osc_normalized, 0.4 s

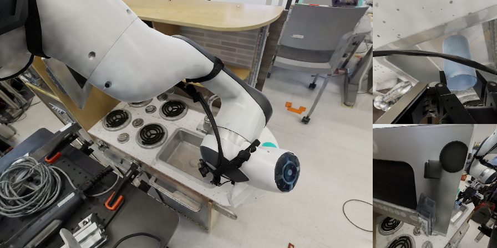R 566 -224 35, 23 59 -78, -93 37 1, 40. Camera 287 -381 602, 50 41 -76, 55 -83 -9

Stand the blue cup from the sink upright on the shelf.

[0.096, 0.212, 0.578, 0.045, -0.028, -0.516, 0.11]
